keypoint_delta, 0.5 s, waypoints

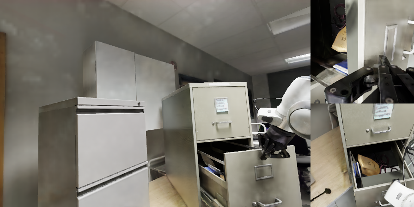R 435 191 635, -11 80 58, 15 59 -79, 0. Camera 591, 0 -8 100, 100 5 0

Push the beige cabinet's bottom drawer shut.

R501505505501503496501502495
